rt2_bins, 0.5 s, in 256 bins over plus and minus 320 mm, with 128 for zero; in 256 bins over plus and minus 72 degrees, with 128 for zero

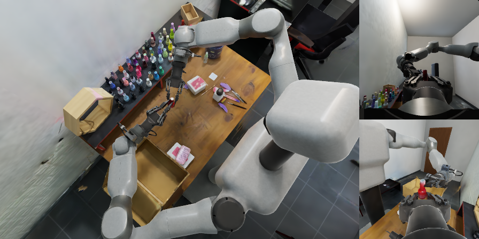R 427 -10 381, -44 82 -37, 85 51 12, 28. L 427 -8 417, -10 -97 20, -99 11 0, 16. Camera 172 245 1330, 18 -22 -96, -77 -63 0

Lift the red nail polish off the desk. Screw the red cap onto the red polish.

0 128 128 128 127 128 128 216 129 128 128 128 132 105 255
